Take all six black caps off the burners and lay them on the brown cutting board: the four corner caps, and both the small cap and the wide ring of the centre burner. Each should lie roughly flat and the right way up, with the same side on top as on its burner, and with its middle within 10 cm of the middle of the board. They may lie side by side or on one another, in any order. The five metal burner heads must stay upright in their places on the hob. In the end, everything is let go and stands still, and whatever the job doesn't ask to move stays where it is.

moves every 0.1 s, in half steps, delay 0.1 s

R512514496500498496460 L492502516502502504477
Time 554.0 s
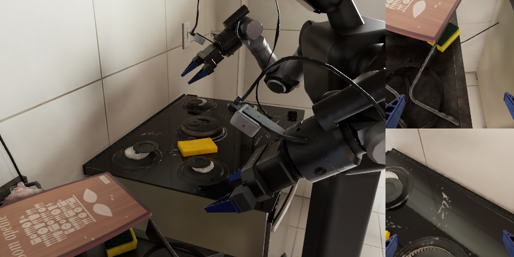C523 R491579558420556478474501596104e588583585 L510581380426558534543502590103e626547360

R524526491503498490460 L486502531505502508477
R547552484507496481474 L474506564508504514486
R563568477508492475493e535480523 L464506588511508521500
R568576476509492473500e538474530 L460510609511512521500
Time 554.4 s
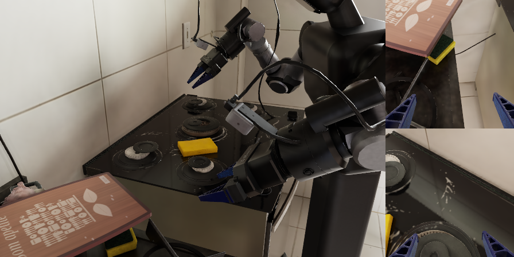C523 R497586556426564478472501596065e590583586 L505581388422550537544502590081e624548360

R564576478511492474500 L457510614510510518500
R549570480510492476500 L459512623509512512500
R532564486508494479500e509480517 L466516624507512509500
R515552495505496484500e508476519 L473518626504512505500
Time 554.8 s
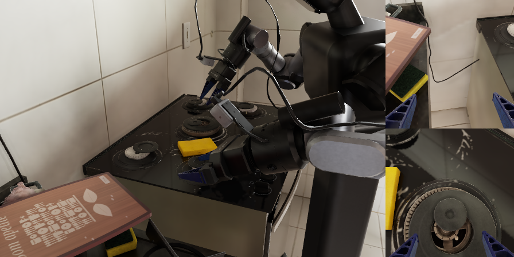C523 R508601552440577479467500594065e595580589 L496583410419538545549501587080e614549357

R507542500504498489500 L478516631503514502500
R503522499 L487516632499514497500
R501506498 L496520628497512493500
Re506484510 L515524628494512490500
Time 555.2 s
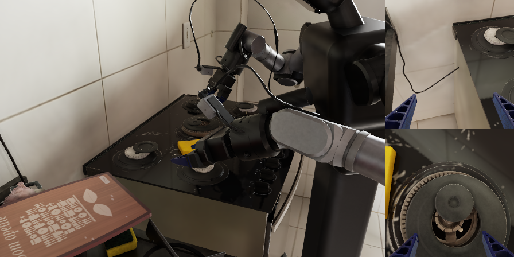C523 R510607551445581480466500594065e595577592 L492589435423539550555501584080e597562359

Re506482513 L527528626491512488500
R502504501 L540532620487512483500
R501504498 L551536614485512479500
L550538600483512478500
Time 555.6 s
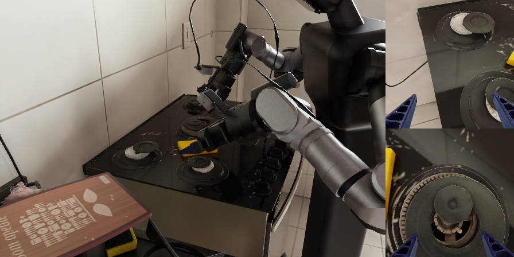C523 R510607551445581480466500594065e596575593 L498596458432552551560500580080e577576370

L545540592481512477500
L532540568482508480500
Re505488508 L524540554484508481500
Re507488509 L513538529488504486500
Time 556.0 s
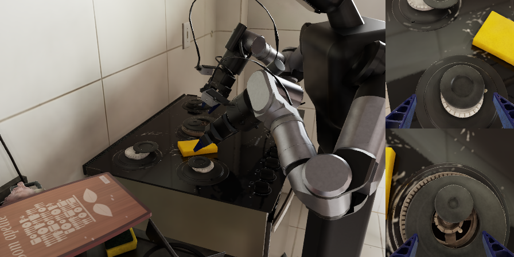C523 R510607551445581480466500594065e596575593 L507605475445569548565500576080e560581385

L504532512492502490500
L499520502496500495500
L499506502
hold
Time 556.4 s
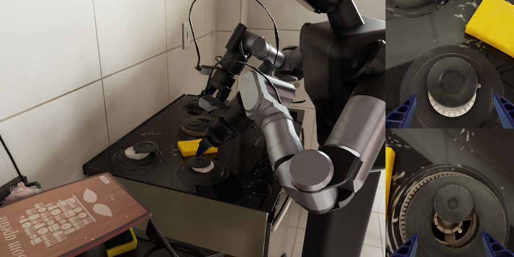C523 R510607551445581480466500594065e596574594 L508610477450574545566500575080e556582390

hold
hold
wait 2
R487510499 L492510505
R473522495 L484522511
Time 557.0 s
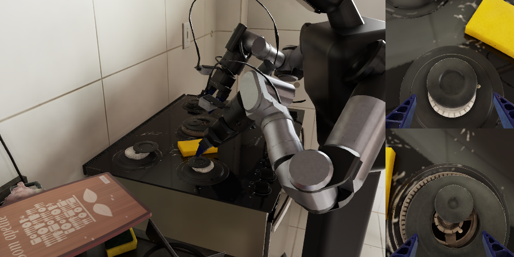C523 R509608551445581480466500594065e595574593 L507611477450574545566500575080e556582390

R461530491 L482532515
R458536489 L482538515
R466534491 L488538509
R475530495 L492534505
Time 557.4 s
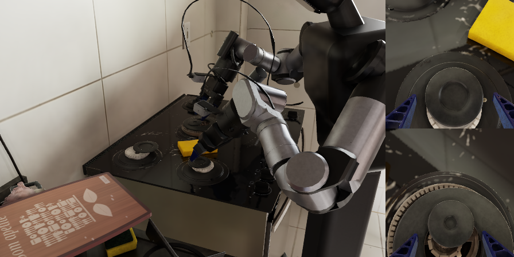C523 R502615550445581480466500594065e592576591 L503616480449574545567500575080e557584393

R488522497 L499524502
R495516497 L503518499
R498508499 L503510499
L500506500
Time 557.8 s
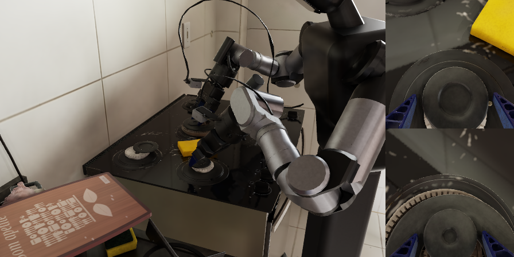C523 R500619549445581480466500594065e591578590 L503620481450574545566500575080e558586393

R499502502500500500476 L500502500500502500476
R499502502500500500476 L500502500500502500476
R500502500500500500486 L501502498500500500487
R500500500500500500490 L501502498500498500489
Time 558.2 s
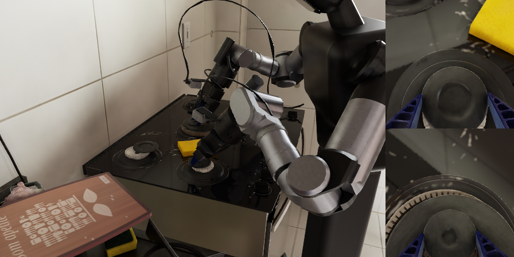C523 R500619549445581480466500594052e591578590 L503621481450574545567500574069e558586393

R502500501500500500490 L501502498500500500489
R502502501500500500490 L503502499498500499489
R500488500 L503488499
R500474500 L501474498
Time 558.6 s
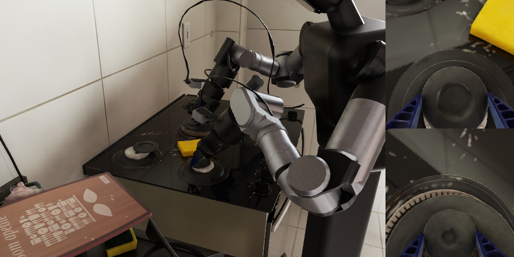C523 R500619549445581480466500594052e591578590 L503621481450574545567500574069e558586393

R497452501 L496452502
R493438500 L495438504
R493444500 L495444504
R494454499 L495454504
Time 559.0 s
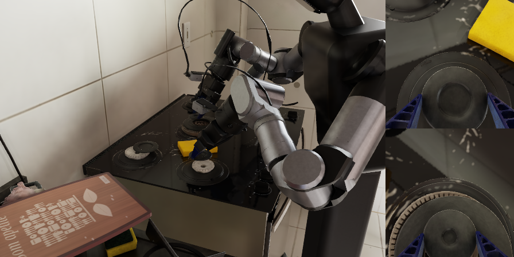C523 R501611549446582480466501594052e588575591 L503613480451575544567500575069e554584394

R496472500 L495474504
R496484500 L495486504
R498494499 L498494503
R497494501 L499494502
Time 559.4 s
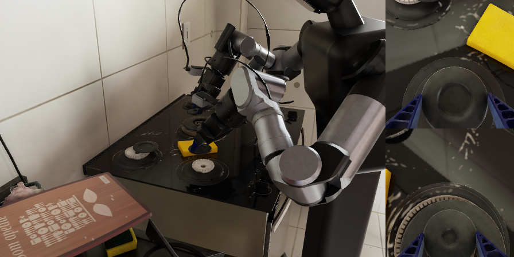C523 R500607549445581480466500594052e586573592 L503609480450575544567500574069e552582395

R497494501 L499494502
R497494501 L496494502
R498496499 L497496501
R498496499
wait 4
R492498490 L490488485502496501490
R484498484 L481478470502492501490
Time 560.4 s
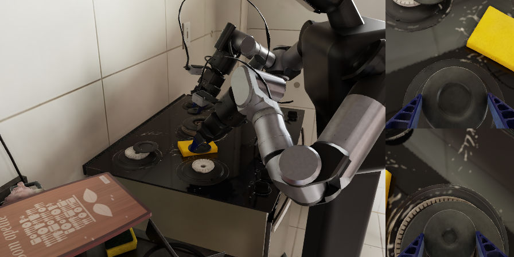C523 R500606549445581480466500594052e585573592 L503608480450574544566500575069e552582395

R472502469 L463460438500484500490
R462502459 L450446416498476499490
R449498444500502500490 L436432401500472500490e489442456
R442498437 L435432398502472501490e492436451
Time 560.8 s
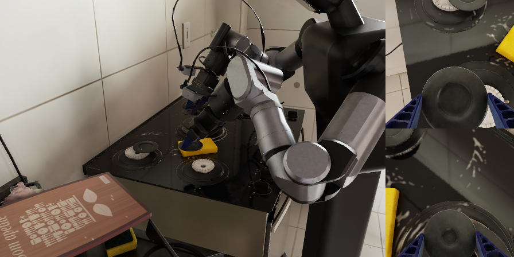C523 R493606542444581480467500594052e577573588 L495599467445575538556500583069e552577390

R441498432e421488457 L429434392501470503490
R440500434501500498490e424482455 L433442394500470500490
R436502432 L429450388500468500490
R437502430501502498490 L428454387499470502490e504444465
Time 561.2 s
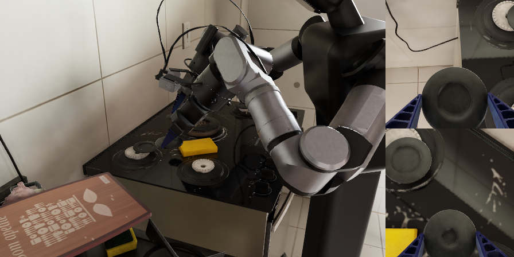C523 R480605529444581481468500595052e562572579 L481587445438574526538500593069e551566381

R438504433 L430466384500470500490e508446467
R440506434500502500490 L428472382500470500490
R444514438 L428486382500470500490
R446520442 L426490381500468500490
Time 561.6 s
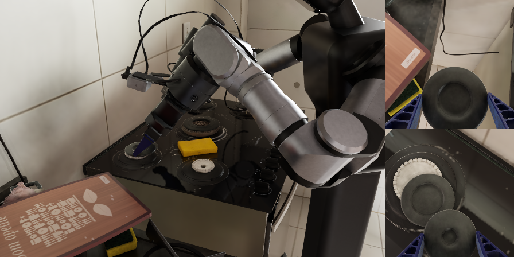C523 R467605515444580481469500595052e550570566 L467580422434574512517500598069e552558376

R457530455501502498490 L430504384501470498490
R466538463 L432512387500472500490
R479544476 L444530403500476500490
R488546486 L454538421501480498490
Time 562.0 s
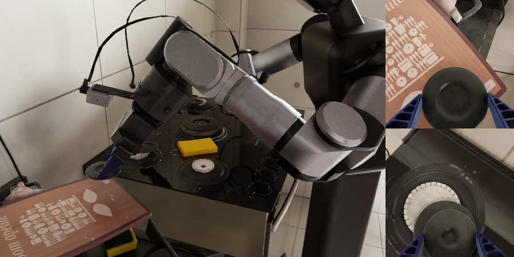C523 R459611506444581482470501595052e545570556 L452581399432573498497500600069e551555376

R496540495 L474550454501490498490
R503538499 L487552476
R503528499 L498544492
R503522499 L500530496
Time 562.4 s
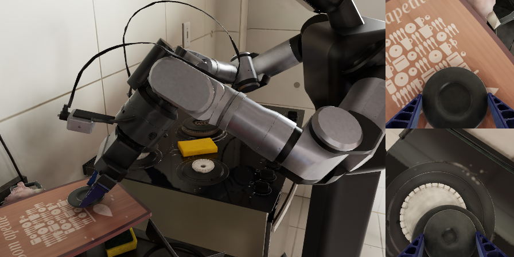C523 R457617505444581482470501595052e545572554 L447590390433574494490500600069e551557377

R502514501 L500514500
R503508502 L500508500
R503506499
R503506499
